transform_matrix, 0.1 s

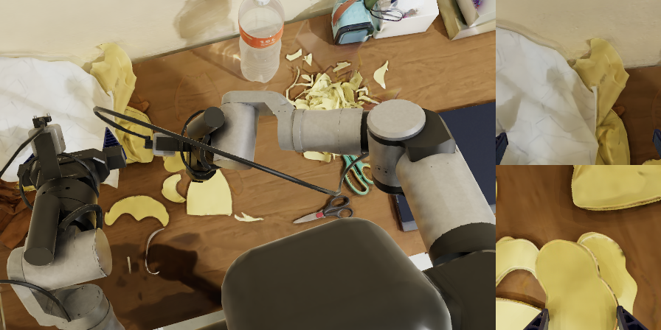R 391 64 56, 15 42 -89, 94 -34 0, 48. L 439 226 278, 80 -11 -59, -14 -99 0, 103. Camera 141 19 1183, 17 -6 -98, -33 -94 0
right matrix: 0.307 0.940 0.150 0.391 0.840 -0.342 0.421 0.064 0.446 -0.003 -0.895 0.056; gripper: 0.048
left matrix: 0.587 -0.140 0.797 0.439 -0.081 -0.990 -0.115 0.226 0.806 0.003 -0.593 0.278; gripper: 0.103

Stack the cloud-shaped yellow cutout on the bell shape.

right matrix: 0.328 0.931 0.161 0.385 0.833 -0.365 0.416 0.061 0.446 -0.002 -0.895 0.056; gripper: 0.006
